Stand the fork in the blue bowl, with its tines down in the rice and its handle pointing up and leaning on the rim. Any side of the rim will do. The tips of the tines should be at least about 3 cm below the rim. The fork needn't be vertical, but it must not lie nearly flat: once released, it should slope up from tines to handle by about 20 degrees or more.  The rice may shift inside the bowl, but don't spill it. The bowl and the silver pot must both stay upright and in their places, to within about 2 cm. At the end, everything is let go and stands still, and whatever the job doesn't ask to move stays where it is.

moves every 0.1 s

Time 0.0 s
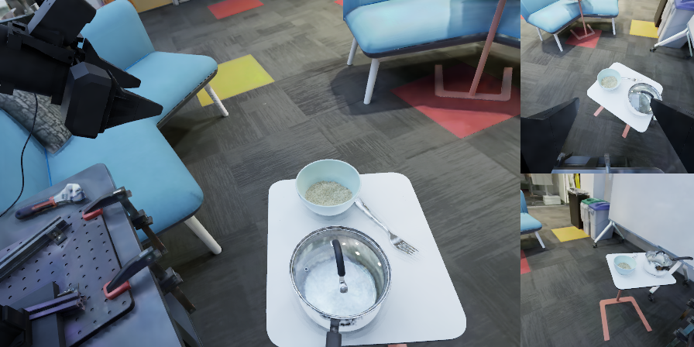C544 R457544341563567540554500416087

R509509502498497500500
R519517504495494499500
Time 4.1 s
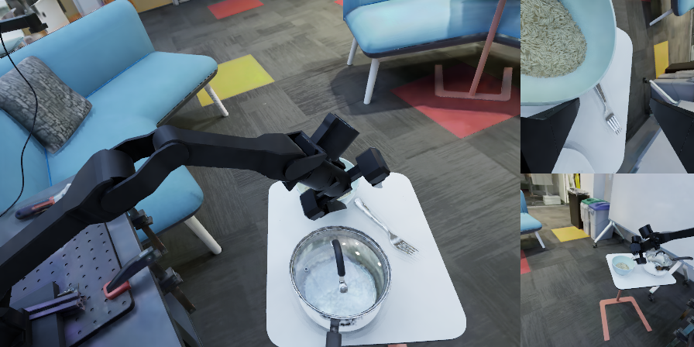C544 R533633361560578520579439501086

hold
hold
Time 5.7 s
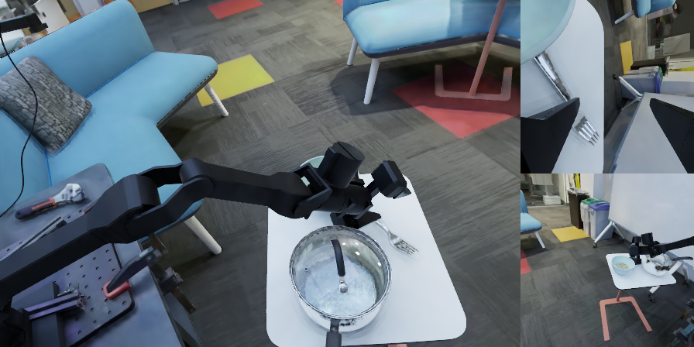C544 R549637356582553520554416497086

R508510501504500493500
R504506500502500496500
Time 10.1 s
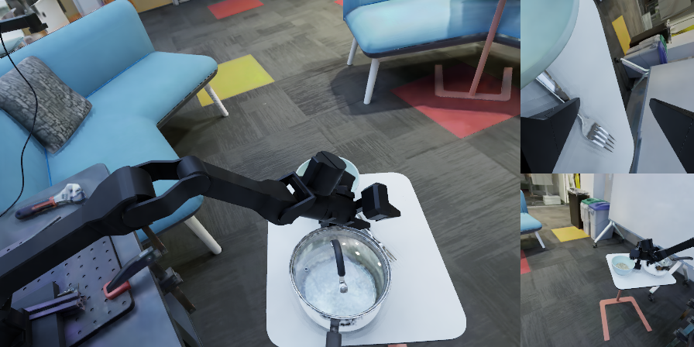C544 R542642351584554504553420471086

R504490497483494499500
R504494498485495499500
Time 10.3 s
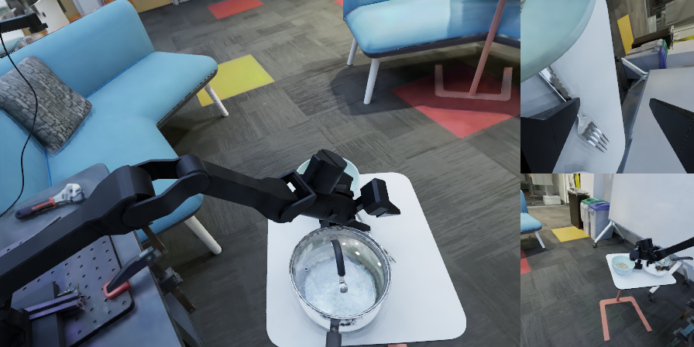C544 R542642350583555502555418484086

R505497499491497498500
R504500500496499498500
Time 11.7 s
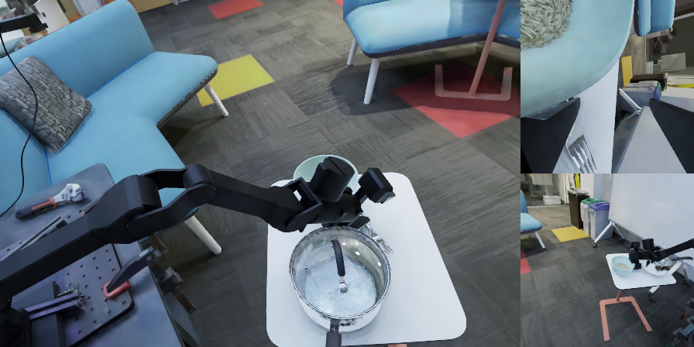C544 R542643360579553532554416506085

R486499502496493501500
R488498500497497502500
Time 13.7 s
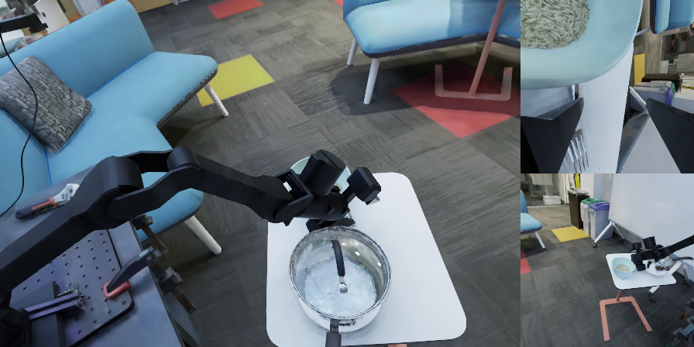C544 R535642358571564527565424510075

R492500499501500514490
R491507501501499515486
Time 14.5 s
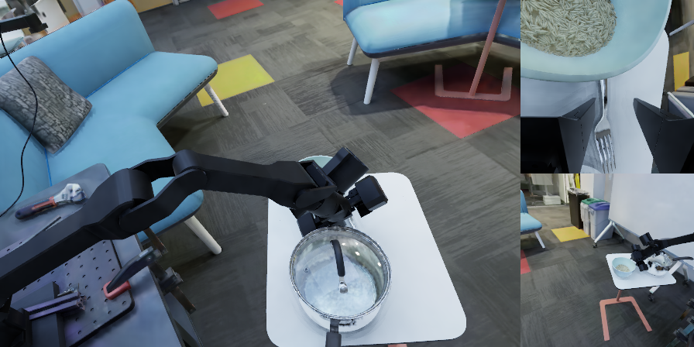C544 R528648358546584529586450509047

hold
R502497502
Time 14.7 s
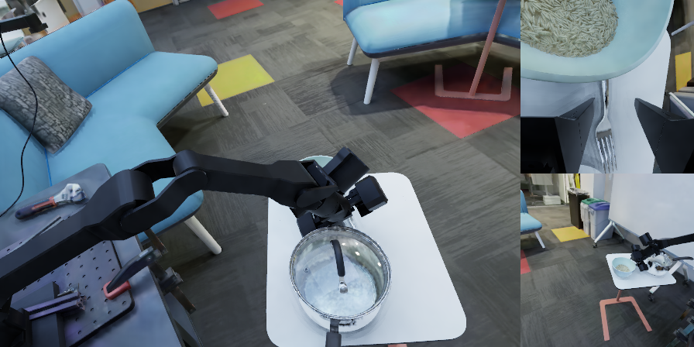C544 R528648358545584529586450509048

R501499501
R501498501
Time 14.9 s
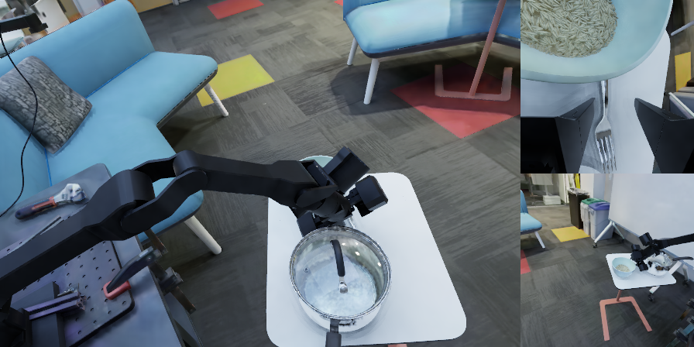C544 R528648358546584529586450509048

hold
R501498501
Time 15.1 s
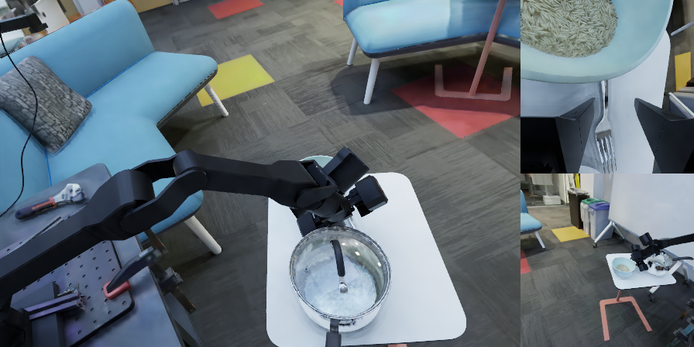C544 R528648358546584529586450509048

hold
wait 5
R499500501500501501494
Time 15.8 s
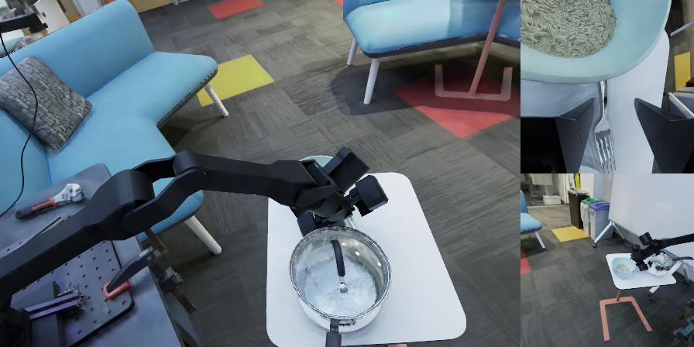C544 R529648358546584529586450509045

R499500500500502502494
R499506500500501501493
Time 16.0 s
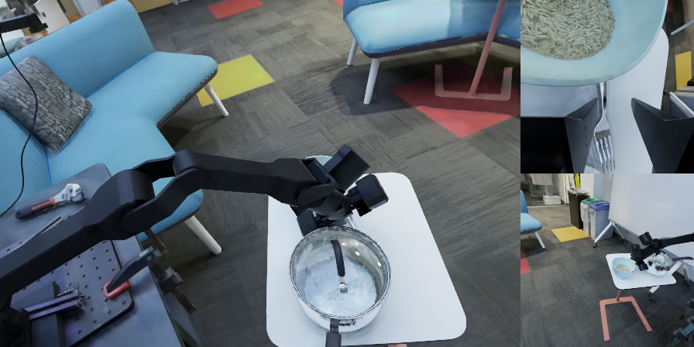C544 R529647358545584529587451508039

R499513500
R499514500500500500491
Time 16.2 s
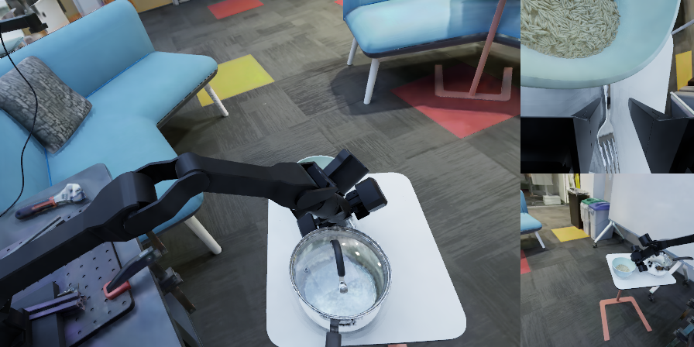C544 R528650358545584529587451508032

R500510500
R500507500500500500493
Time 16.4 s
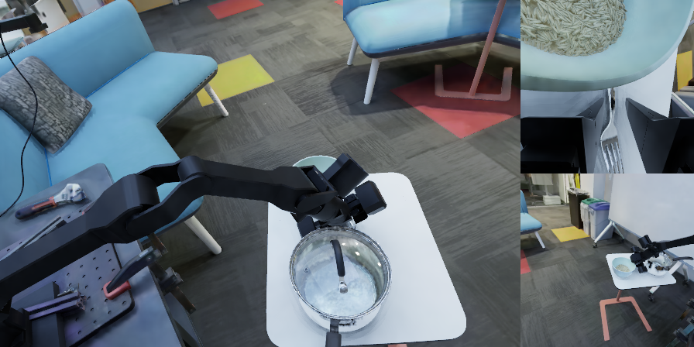C544 R528652358546584529586450508027

R500505500
R499505499499501501492
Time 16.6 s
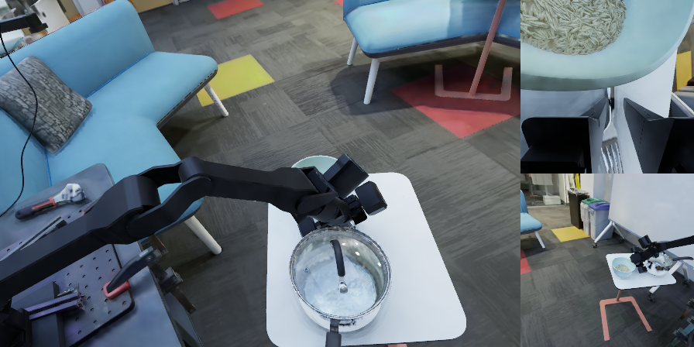C544 R529652358546584529586450508021

R500503500
R499504500500500501492
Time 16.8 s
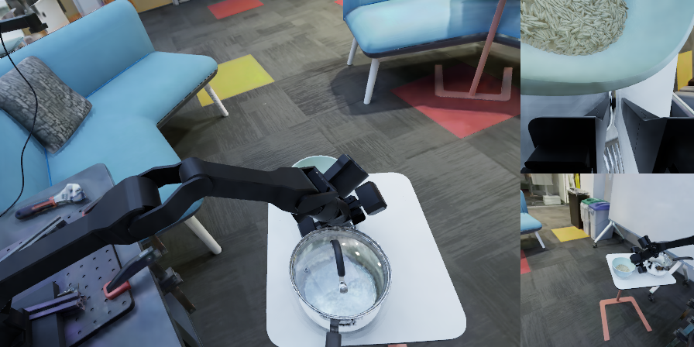C544 R529652358546584529586450508016

R499503500
R498503500500500501492
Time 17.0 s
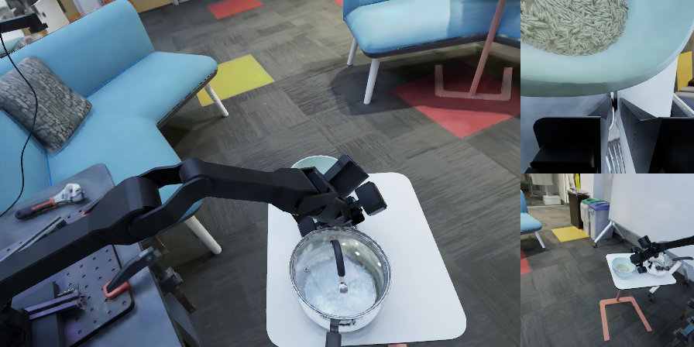C544 R529653358546584529586450508011

R499502499
R499502499
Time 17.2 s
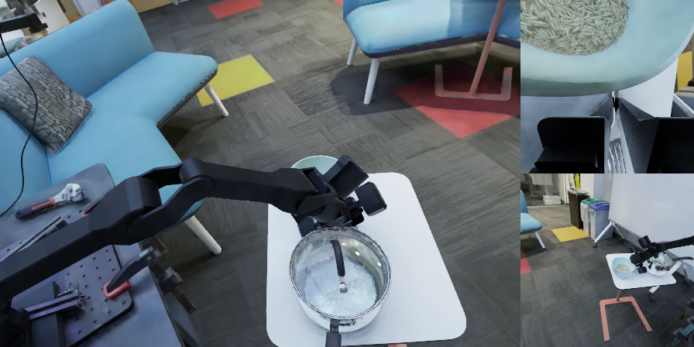C544 R528653358546584529586450508008

R499502499
R499502500
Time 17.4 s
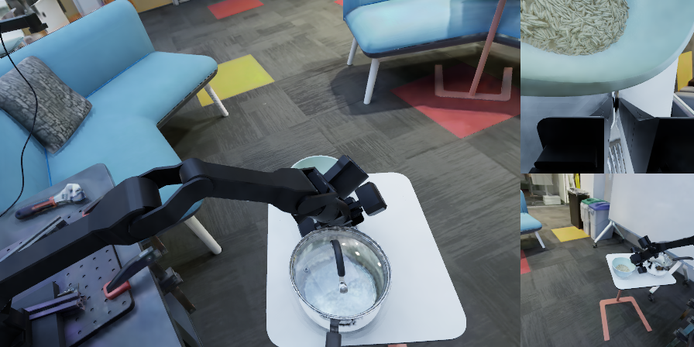C544 R528653358546584529586450508008

hold
R500500500500500500492
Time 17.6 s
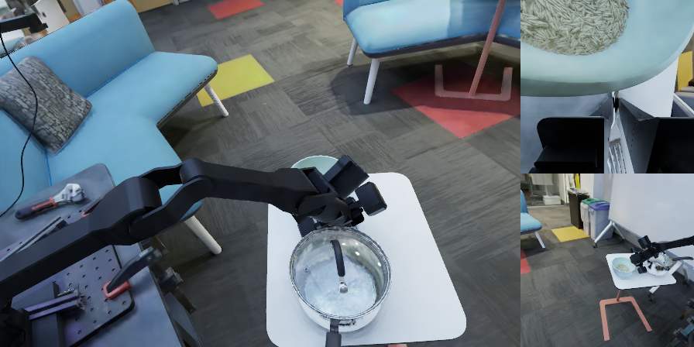C544 R528653358545584529587451508007

R499501500500500500492
R500501500500500500495
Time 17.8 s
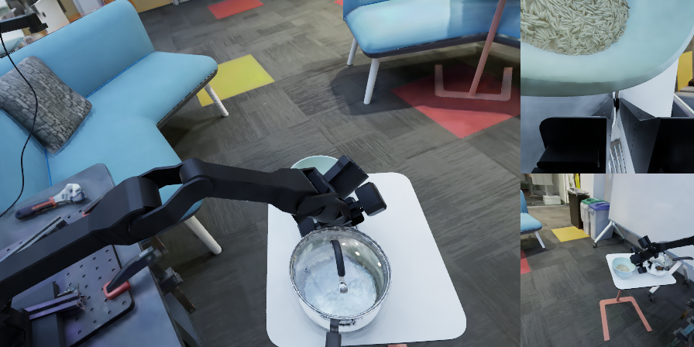C544 R528653358546584529586450508006

R500501500500500500495
R500500500500500500495
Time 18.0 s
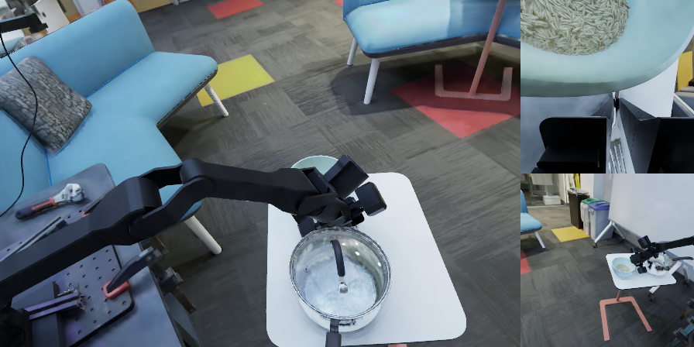C544 R528653358546584529586450508006

hold
hold
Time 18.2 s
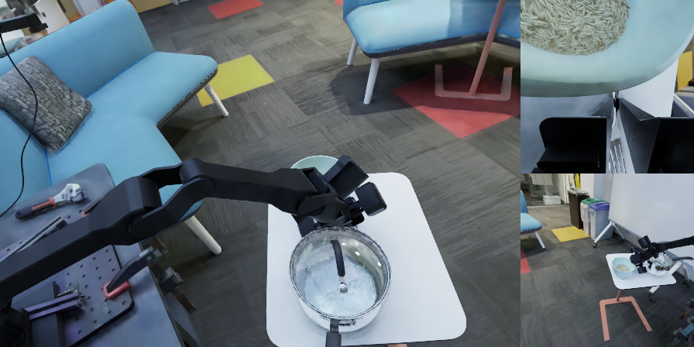C544 R528653358546584529586450508006

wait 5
R504493500500502498495
R508486499500503496495
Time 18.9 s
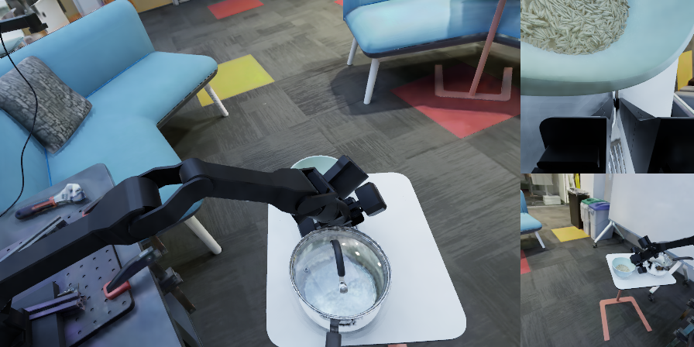C544 R529653358546584528586450507006

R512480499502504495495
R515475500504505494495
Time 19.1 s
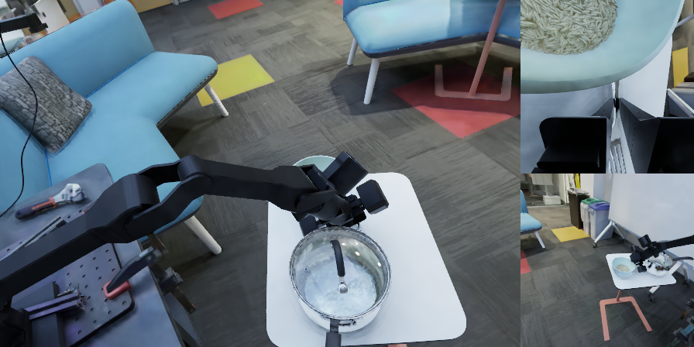C544 R531650358550582527585447504006

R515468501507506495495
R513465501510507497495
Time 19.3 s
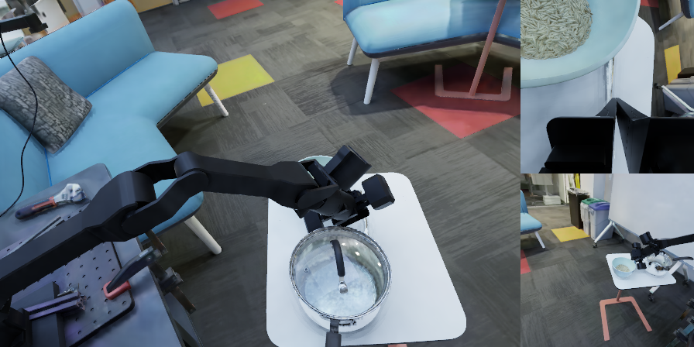C544 R533644358553580529584445498000

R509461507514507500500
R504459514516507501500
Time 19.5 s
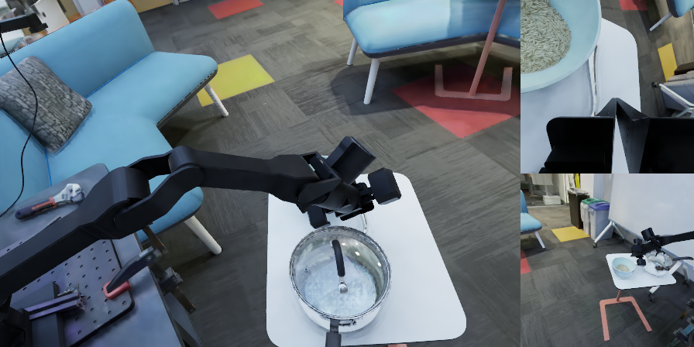C544 R535637359555577533583446487000

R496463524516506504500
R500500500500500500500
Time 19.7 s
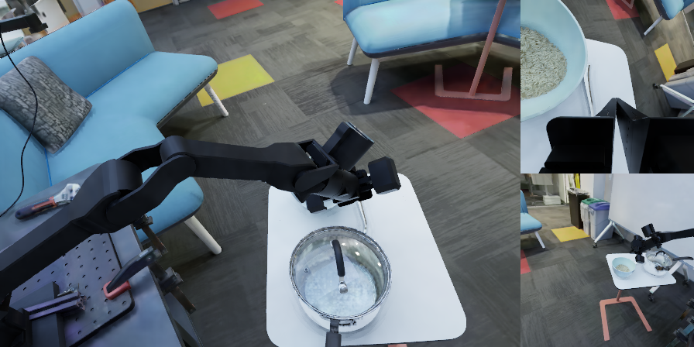C544 R535632363555575538584449480000

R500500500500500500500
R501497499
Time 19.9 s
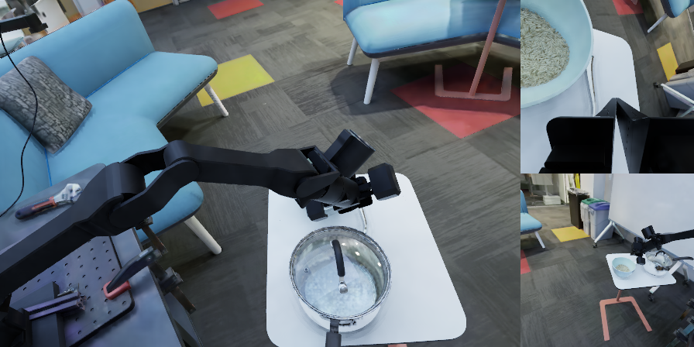C544 R534635361554576535584449482000

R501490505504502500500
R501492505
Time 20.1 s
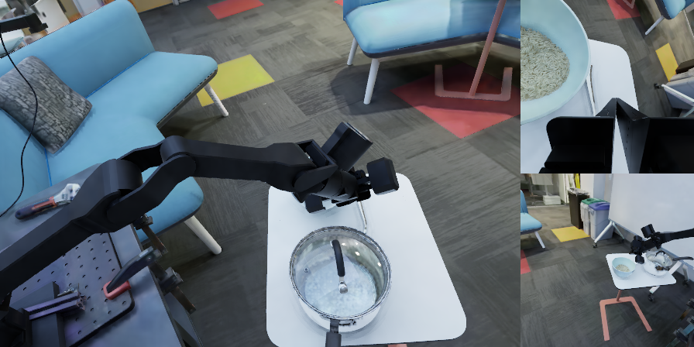C544 R534633363554575537584449480000

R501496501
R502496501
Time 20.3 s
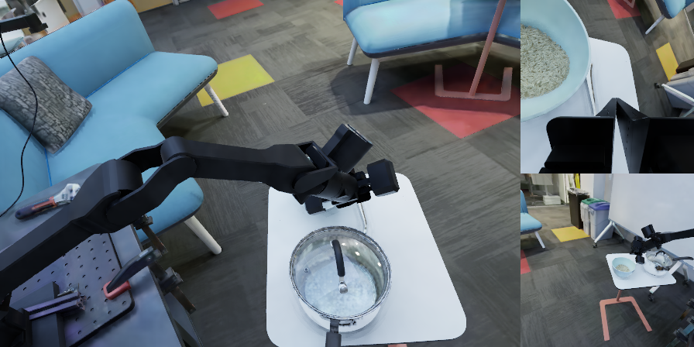C544 R534633362554575537584449480000

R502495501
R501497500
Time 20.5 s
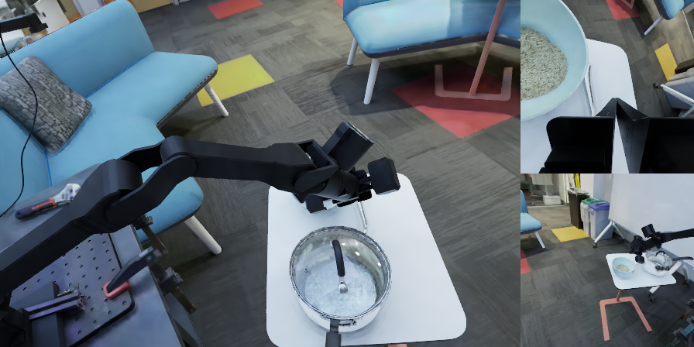C544 R535633363555575537584449480000

hold
hold
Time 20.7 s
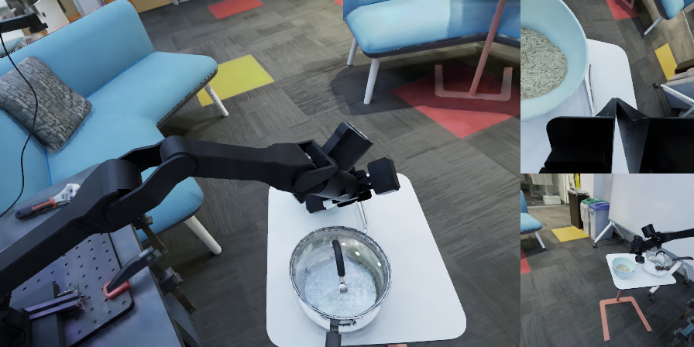C544 R535633362555575537584449480000

hold
R501506494497500501521
R501512488494501501521
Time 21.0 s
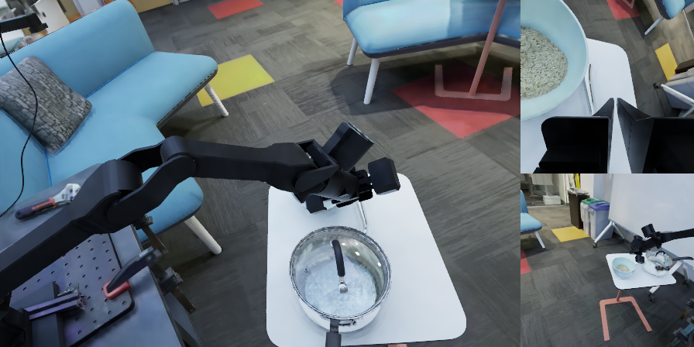C544 R535633362554576536584449481014

R501517483492503501538
R501520482492504501518
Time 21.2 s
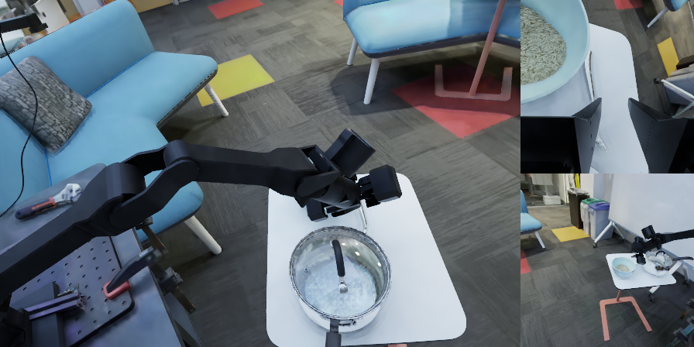C544 R535637358555578530584448482039

R500522487492505501513
R501523490493507500500
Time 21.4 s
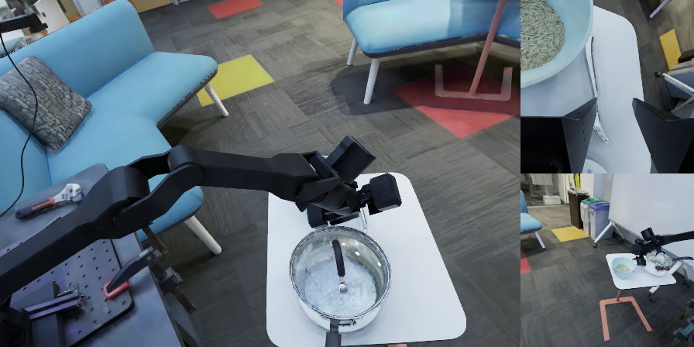C544 R535641355555580524583448482044

R500521495494508499500
R499520497496507499500
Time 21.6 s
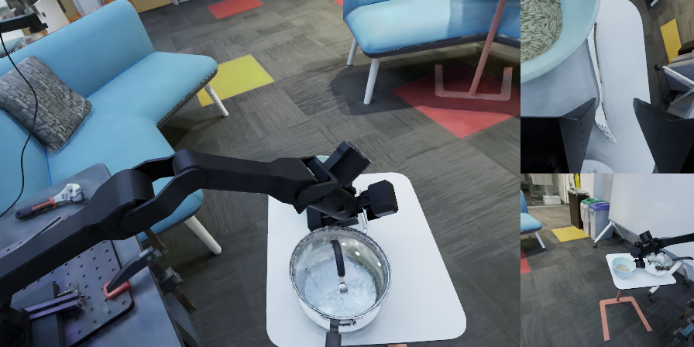C544 R535645354557580518582446480045

R499511500498504499500
R500503500
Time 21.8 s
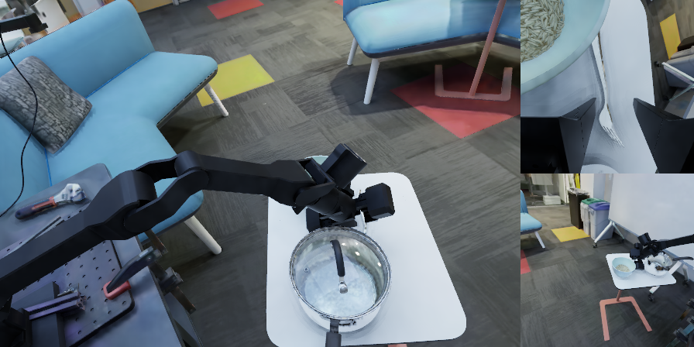C544 R534647355558580516581446479045

hold
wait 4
R500502497501504500500
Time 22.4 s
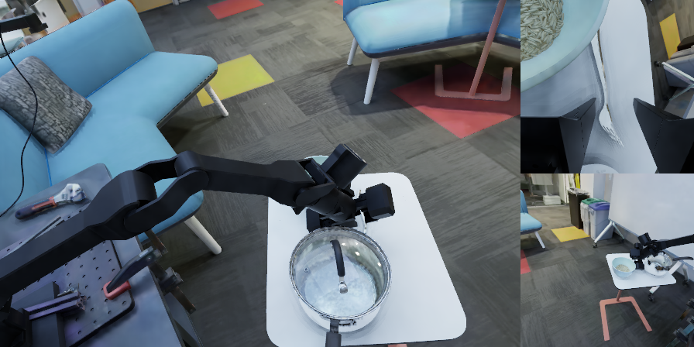C544 R534647354558580515581446478045

R500503495501508500500
R500505494501510500500
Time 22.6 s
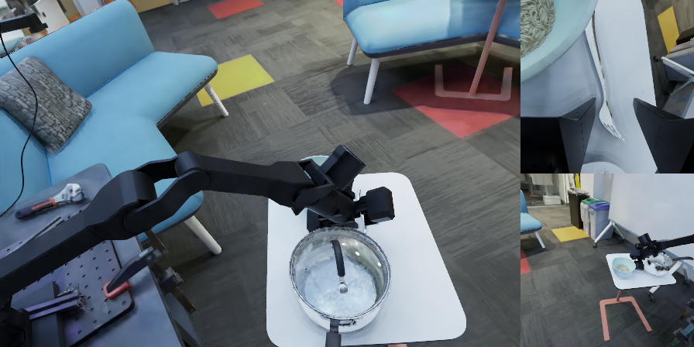C544 R534648353559580512579446473045

R500507494502510500500
R500509496502507500492
